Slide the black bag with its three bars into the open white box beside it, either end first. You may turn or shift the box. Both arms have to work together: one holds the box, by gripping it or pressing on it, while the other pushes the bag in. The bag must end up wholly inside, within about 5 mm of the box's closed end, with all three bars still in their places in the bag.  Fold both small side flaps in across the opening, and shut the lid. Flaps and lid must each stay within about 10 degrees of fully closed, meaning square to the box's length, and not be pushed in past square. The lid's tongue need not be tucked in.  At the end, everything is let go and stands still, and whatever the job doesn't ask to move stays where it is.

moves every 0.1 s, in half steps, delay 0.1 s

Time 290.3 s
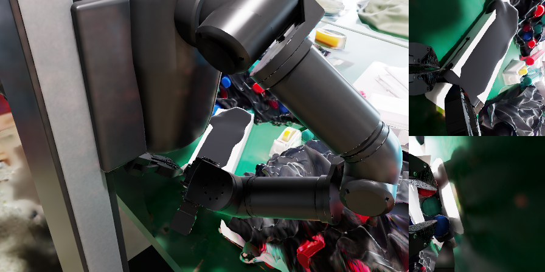C535 R502675456504561579409470528049e564599362 L485674460577555533539500408001e375588471

R505500514
R506498518
R507496520
R509496523
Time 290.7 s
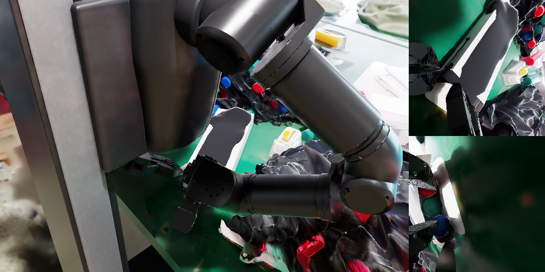C535 R502675456504562578409470528050e564599363 L485674460576555533540500408001e375588471

R509494523
R508494525
R508492525
R507494520
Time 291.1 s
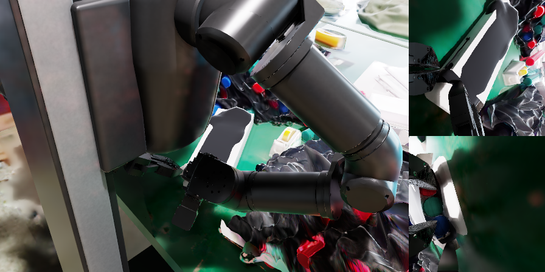C535 R502675457504563578409471528050e565598364 L485674460576555533540501408001e375588471

R507494520
R507492520
R508492518
R508492518
R508494518
R508494518
R508492518
R508492518
R508494518
R508494518
R508492518
R508492518
R508494518
R508492518
R508492518
R508492518
R508492518
R500496498
R493500478
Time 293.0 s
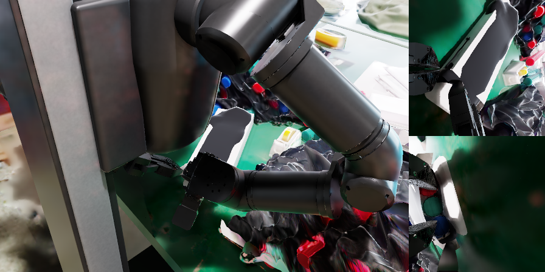C535 R502675457504562578408471528050e565598363 L485674460576555533540500408001e375588471

R492498467498500500500
R489502460492498500500
R499488456487496503460 L500500502500500500514
R504476451485494502460 L500500502500500500514
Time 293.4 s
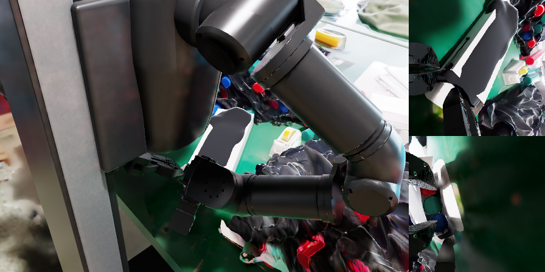C535 R501673450502565576408471528041e566596359 L486674460577555532539500408002e374588471

R531460460487518517460 L488490499502500500511
R550454465485542533478 L476480496502500500505
R568470474486556540491 L471476491
R576486484486564540500 L471478491
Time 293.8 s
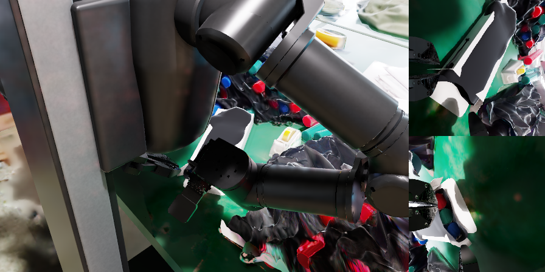C535 R510665444506573568426457552000e569590352 L482671458577555533539500408014e373586472

R569504495491562535500 L472494505503502495486
R557510502499558531500 L472510522507502489486
R532524502500544525500 L487526528508506492492
R514532503501530519500 L508526525509510490500
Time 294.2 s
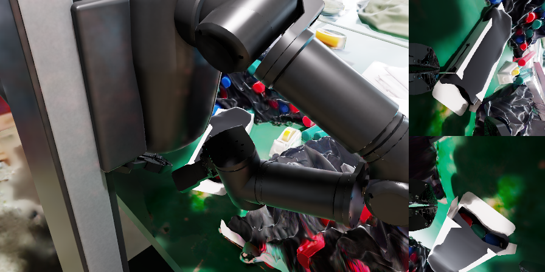C535 R523666444516577561466446577000e566590348 L478671460581550532537500407000e372584473

R504536501501514511500 L520516519507506489500
R499538498e484514496 L516514508505500495500
R499532498e486512497 L511506505e502510482
R496528499 L503504503
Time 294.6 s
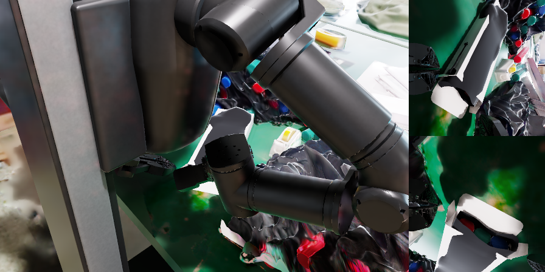C535 R524673444516577561473444578000e564593348 L482673461584544531534500406000e374587471

R484516500499490496500 L508504494
R470508497498482493500 L519502482
R460504502500466484500 L530502479
R458502512504454476500 L539500483
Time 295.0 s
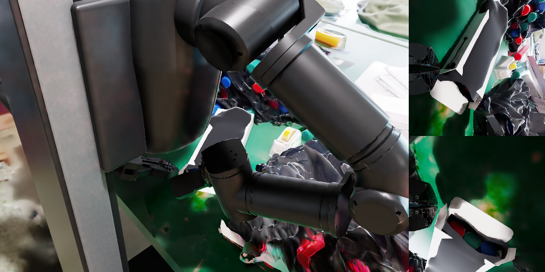C535 R518674445513576564459446573000e564593349 L485674458584545531534501406000e375589468

R466504520505448470500 L543498494
R475502527506446467500 L543496502
R489500528509450465500 L536498511
R497500528510454467500 L530498514
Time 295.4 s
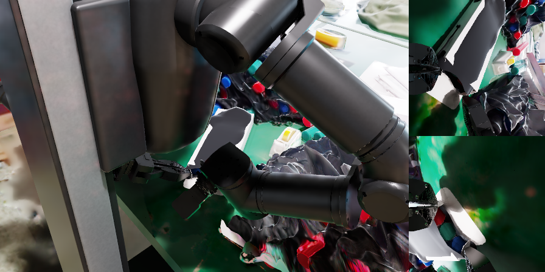C535 R512674449504571571424456548000e568591353 L492673457584544531534501406000e377593466

R501502521505460470500 L520500517
R504502516501466469500 L517500521
R504502509500482482500 L510500517e500500494
R501500504499494496500 L505498514e498498491
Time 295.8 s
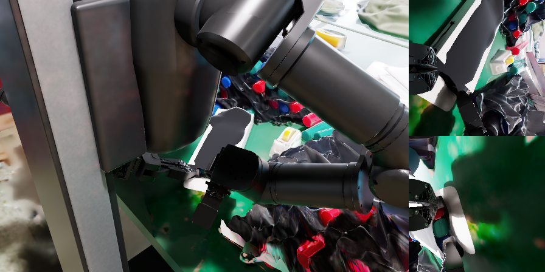C535 R512674452501569573409471528000e572589357 L495674458584545530534501406000e378594466

L503498513
L503498513
L503498513
L503498513
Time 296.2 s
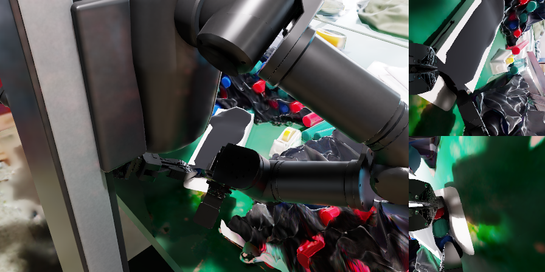C535 R512674452500569572408471527000e572589358 L495674458584545531534501406000e377593466

L501498513
L501498511
L501498511
L501498511
L501498511
L501498511
L501500511
L501498511
L501498511
L501498511
L501498511
R490502491502502500500 L477498500502504500500
R482504483506502501500 L452498492502510500500
R457512489507502506500 L432506485500518500500
R440518500506502508500 L423516477500526502500
R458510502503502505500 L448516485501518504500
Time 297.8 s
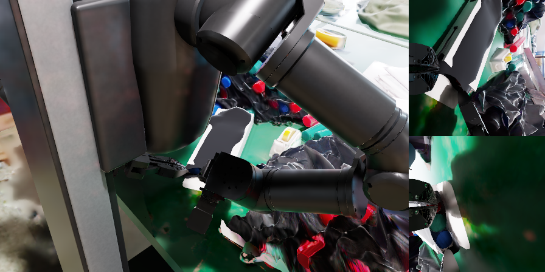C535 R505675452499564576410467527000e569592358 L485673457588543522524501403000e375589470

R486506497 L478510490499506504500
L494504490
L494502490
L494502490
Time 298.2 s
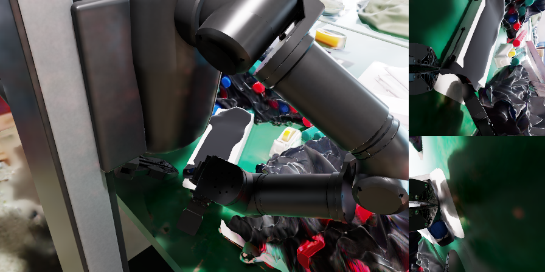C535 R503675452499565576410467527000e567595359 L483674457588544520522502402000e374587473

L496504491
L498502493
L497502495
hold
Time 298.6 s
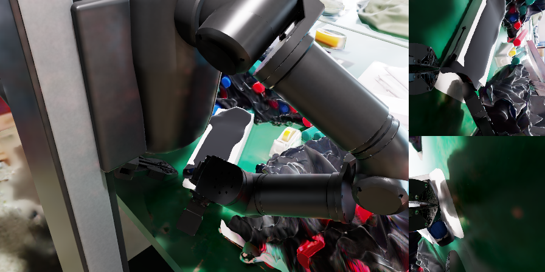C535 R503675452499565576410467528000e567595360 L483674456588544520521501402000e374587473

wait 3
R501502521 L498510500500510500500
R501502544500498500500 L496520501500520500500
R502488540 L500518506502512500500
R507476522 L508510502
